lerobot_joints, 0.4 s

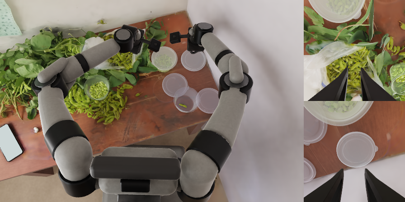R joints -70 24 -81 -54 8 19 -61, 547 -204 123, 1 -1 -100, 100 -1 1, 33. L joints -59 25 -64 -88 -19 37 -76, 512 50 163, 5 -2 -100, -97 25 -5, 20. Camera -27 -28 1186, 29 0 -96, 3 -100 1
{"right_j1.pos": -70.3, "right_j2.pos": 24.1, "right_j3.pos": -80.7, "right_j4.pos": -54.0, "right_j5.pos": 8.3, "right_j6.pos": 19.1, "right_j7.pos": -61.3, "right_grip.pos": 37, "left_j1.pos": -59.3, "left_j2.pos": 24.9, "left_j3.pos": -63.6, "left_j4.pos": -88.4, "left_j5.pos": -19.4, "left_j6.pos": 37.1, "left_j7.pos": -76.1, "left_grip.pos": 22}

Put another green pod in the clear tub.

{"right_j1.pos": -70.3, "right_j2.pos": 24.1, "right_j3.pos": -80.7, "right_j4.pos": -54.0, "right_j5.pos": 8.3, "right_j6.pos": 19.1, "right_j7.pos": -61.3, "right_grip.pos": 38, "left_j1.pos": -58.9, "left_j2.pos": 25.2, "left_j3.pos": -61.6, "left_j4.pos": -84.2, "left_j5.pos": -20.5, "left_j6.pos": 32.8, "left_j7.pos": -75.9, "left_grip.pos": 24}
